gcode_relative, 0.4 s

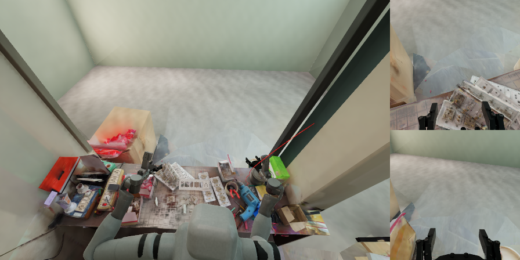R 573 -347 202, 93 24 -28, 25 -97 1, 70. L 475 342 213, 81 -20 -56, -25 -97 -2, 70. Camera -79 56 1170, 69 2 -73, 5 -100 2

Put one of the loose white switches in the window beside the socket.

T1 G91 G1 X-18.7 Y-3.5 Z5.2 A-4.1 B-4.2 C0.3 S70.2
T2 G91 G1 X-2.3 Y-6.6 Z-1.3 A-0.6 B-0.5 C-2.2 S70.2
